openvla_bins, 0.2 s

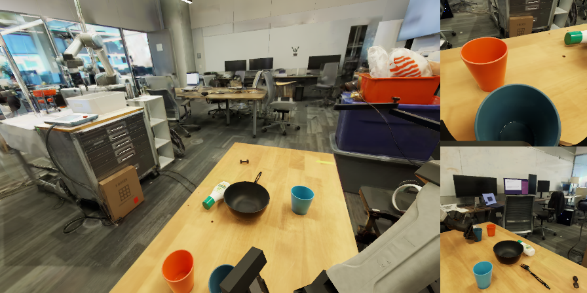R 25 354 405, -60 15 78, 71 -35 61, 61. Camera 519, -6 -90 -43

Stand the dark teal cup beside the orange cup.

128 128 128 128 128 128 188
